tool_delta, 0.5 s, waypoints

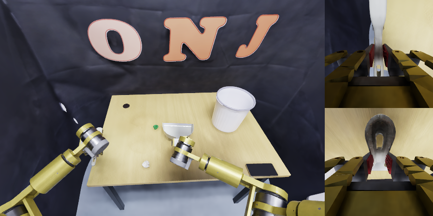R 104 809 515, 2 86 52, -100 0 5, 25. L -368 783 430, -25 94 24, 96 22 14, 18. Base. Camera 921, 0 70 71, 100 0 0

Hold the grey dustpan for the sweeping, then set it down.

R507501489482506479475 L500500500500500500482 B500500500
